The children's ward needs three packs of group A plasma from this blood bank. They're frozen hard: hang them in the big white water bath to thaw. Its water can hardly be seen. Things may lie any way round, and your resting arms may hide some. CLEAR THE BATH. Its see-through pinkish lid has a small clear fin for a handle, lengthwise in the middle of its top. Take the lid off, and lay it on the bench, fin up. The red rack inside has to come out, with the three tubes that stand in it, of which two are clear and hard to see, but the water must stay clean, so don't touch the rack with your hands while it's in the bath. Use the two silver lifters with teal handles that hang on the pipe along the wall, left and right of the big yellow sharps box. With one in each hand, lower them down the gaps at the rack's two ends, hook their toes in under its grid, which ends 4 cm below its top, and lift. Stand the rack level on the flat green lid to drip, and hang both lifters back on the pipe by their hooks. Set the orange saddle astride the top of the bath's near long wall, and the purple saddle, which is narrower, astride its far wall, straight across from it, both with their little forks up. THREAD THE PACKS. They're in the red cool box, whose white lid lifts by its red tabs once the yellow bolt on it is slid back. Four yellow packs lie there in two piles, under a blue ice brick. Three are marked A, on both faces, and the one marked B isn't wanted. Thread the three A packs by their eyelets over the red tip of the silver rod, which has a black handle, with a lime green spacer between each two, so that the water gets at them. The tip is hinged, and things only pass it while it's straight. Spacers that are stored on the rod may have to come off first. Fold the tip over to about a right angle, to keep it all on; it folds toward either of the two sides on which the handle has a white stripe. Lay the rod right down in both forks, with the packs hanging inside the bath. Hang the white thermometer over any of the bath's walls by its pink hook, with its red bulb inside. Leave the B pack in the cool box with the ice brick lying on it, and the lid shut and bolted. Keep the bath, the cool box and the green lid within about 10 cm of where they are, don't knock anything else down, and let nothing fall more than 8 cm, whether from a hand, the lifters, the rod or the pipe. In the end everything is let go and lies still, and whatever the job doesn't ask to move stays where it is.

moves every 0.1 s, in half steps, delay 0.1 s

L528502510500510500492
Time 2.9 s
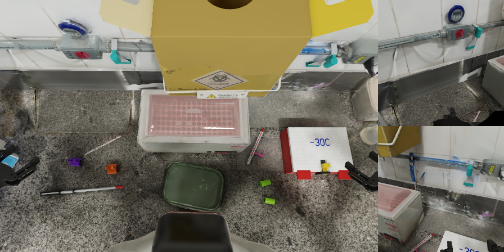C573 R609648274470559575592498538062e611639188 L402647275530557577592504461062e399642190

L557502519501518498492
L570500525501522498495
L547500517501516498500
L547498517502516499491
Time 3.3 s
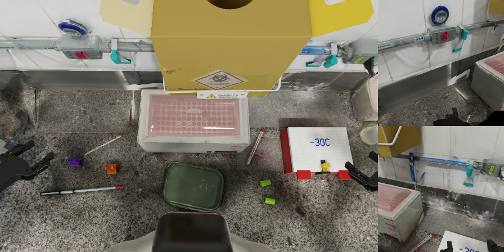C573 R609648274470559575592498538062e611639188 L412648278540556573587503451054e398643194

L560500522502520499491
L570500525501522498495
L547498517501514498500
L547498517502516499491
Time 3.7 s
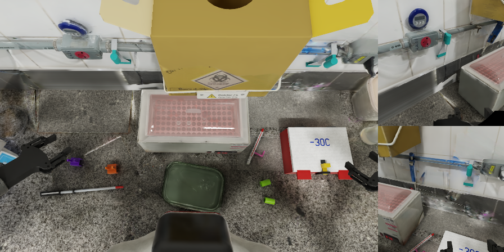C573 R609648274470559575592498538062e611639188 L423648282549556567580502440046e397644200

L560502522501520498491
L568500524502522499495
L545498518502514499500
L547498519501514498492
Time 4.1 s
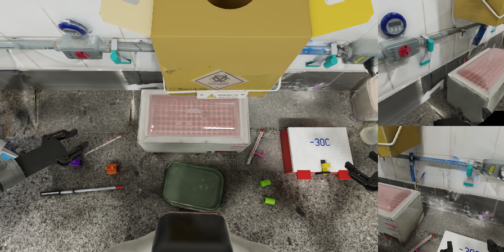C573 R609648274470559575592498538062e611639188 L435649286558555560571501430038e396645207

L560500522501520498492
L568498524502522499495
L545498518502514499500
L545500516502514499500
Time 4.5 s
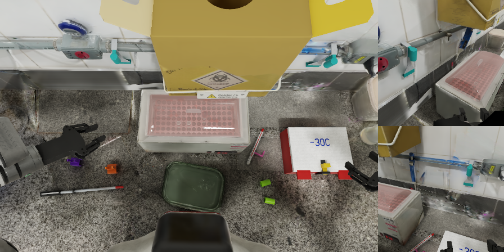C573 R609648274470559575592498538062e611639188 L447649290566554552561501421030e397646216

L561502520501520498500
L568498524501522496500
L545496518501514498500
L547498519501514498500
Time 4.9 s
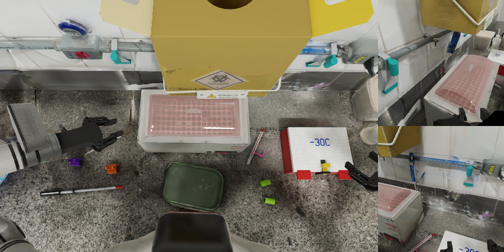C573 R609648274470559575592498538062e611639188 L458650294573553543551500414030e399646226

L560502522501520498500
L568500524503522497500
L547498519502514499500
L547498517501514498500
